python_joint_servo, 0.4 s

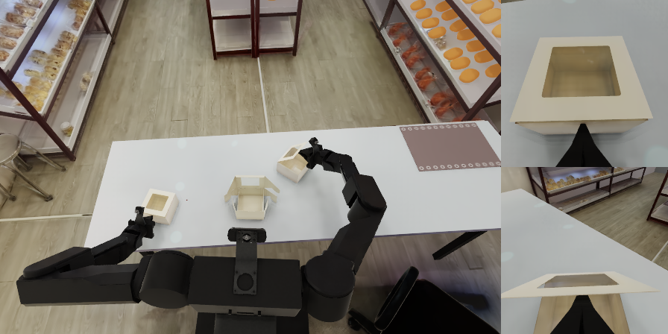R joints -64 31 76 -36 -58 47 -4, 652 -202 149, 55 75 -36, 81 -59 -1, 0. L joints -12 -80 -36 106 74 15 9, 336 433 77, 82 -13 -56, -16 -99 -1, 0. Camera -176 -31 1240, 56 4 -83, 4 -100 -2
right.servo_j([-1.125, 0.544, 1.325, -0.621, -1.007, 0.822, -0.078])
right.gripper.move(0.000)
left.servo_j([-0.213, -1.397, -0.636, 1.847, 1.295, 0.266, 0.161])
left.gripper.move(0.000)

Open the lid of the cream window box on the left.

right.servo_j([-1.242, 0.381, 1.339, -0.494, -1.092, 0.828, 0.189])
left.servo_j([-0.213, -1.389, -0.631, 1.848, 1.294, 0.268, 0.211])
